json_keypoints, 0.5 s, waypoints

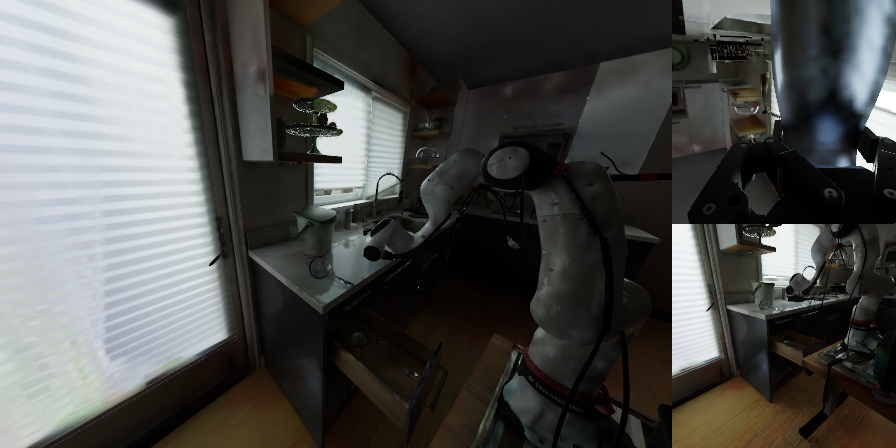R 692 -152 156, 59 -81 -2, 81 59 -2, 70. Camera 63 627 469, 76 -58 -29, -60 -80 3
{"arm": {"points": [621.1, -55.3, 159.3, 655.6, -178.7, 157.3, 728.2, -125.5, 155.5]}}

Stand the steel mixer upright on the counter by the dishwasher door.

{"arm": {"points": [674.1, -53.4, 139.4, 721.2, -166.6, 142.5, 762.6, -138.1, 142.4]}}
